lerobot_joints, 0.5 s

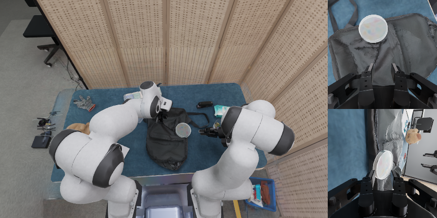R joints -6 12 -28 -152 66 104 55, 346 -254 108, 21 87 -44, 2 44 90, 32. L joints -15 -6 -12 -143 -24 136 55, 397 2 197, -8 -25 -97, -94 33 0, 34. Camera -96 2 1160, 51 0 -86, 0 -100 0
{"right_j1.pos": -5.5, "right_j2.pos": 12.1, "right_j3.pos": -27.6, "right_j4.pos": -151.6, "right_j5.pos": 66.4, "right_j6.pos": 104.2, "right_j7.pos": 55.2, "right_grip.pos": 38, "left_j1.pos": -14.6, "left_j2.pos": -6.4, "left_j3.pos": -12.3, "left_j4.pos": -142.6, "left_j5.pos": -23.7, "left_j6.pos": 136.0, "left_j7.pos": 54.5, "left_grip.pos": 39}

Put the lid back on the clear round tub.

{"right_j1.pos": -5.9, "right_j2.pos": 17.4, "right_j3.pos": -26.0, "right_j4.pos": -153.1, "right_j5.pos": 75.3, "right_j6.pos": 102.4, "right_j7.pos": 54.3, "right_grip.pos": 38, "left_j1.pos": -14.5, "left_j2.pos": -6.5, "left_j3.pos": -12.2, "left_j4.pos": -142.7, "left_j5.pos": -23.6, "left_j6.pos": 135.8, "left_j7.pos": 54.7, "left_grip.pos": 39}
